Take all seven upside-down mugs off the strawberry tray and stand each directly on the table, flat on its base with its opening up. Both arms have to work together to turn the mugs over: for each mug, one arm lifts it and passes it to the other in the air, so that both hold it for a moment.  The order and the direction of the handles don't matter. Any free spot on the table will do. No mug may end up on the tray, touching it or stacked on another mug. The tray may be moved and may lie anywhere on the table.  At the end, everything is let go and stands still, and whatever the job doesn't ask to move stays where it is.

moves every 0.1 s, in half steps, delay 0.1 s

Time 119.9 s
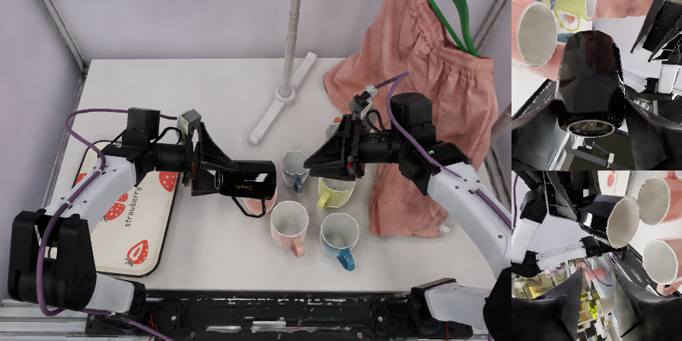C561 R521675351407529523530595501034 L484689354596528509527404509075

R494446497497494551500 L527416473515522452490
R494454497500494538500 L521424472516522462490
R494460497501492530500 L516432474517520470490
R496466496502494524500 L514444477516518476490
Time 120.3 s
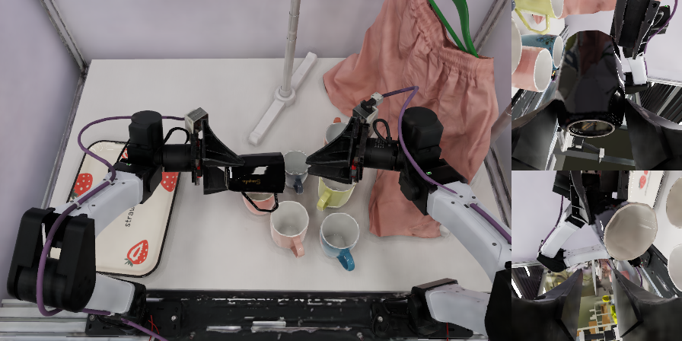C561 R520670351404512524512599498034 L488683353599512507511401507075

R495476494500494520500 L514460477512516481490
R495484494498494518500 L516470476509516485490
R495486494498494516500 L516472476509514485490
R498490496499494512500 L510474479511512489490
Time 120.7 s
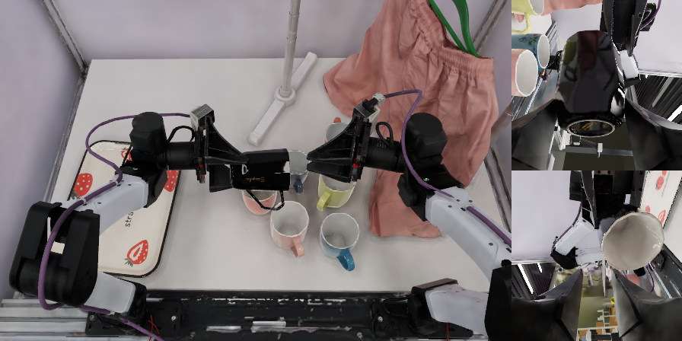C561 R520667350403504525503600497034 L491680353600506504506400506075

R498496498499494508500 L504476481511510491490
R498500500500494504500 L498478484511508493490
R496506500498494502500 L497482486511508493490
R496510500498494500500 L497484486510508495490
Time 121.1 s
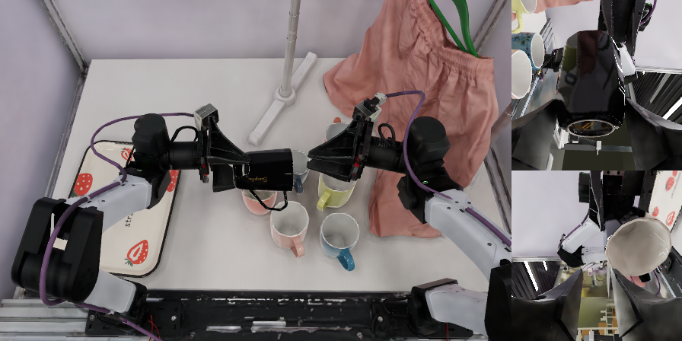C561 R520665350403500525500600498034 L492679352600504503504400506075

R498512500 L497486486510508495490
R498510500 L497488486508506495490
R500506500 L497490490508504497490
L499494494
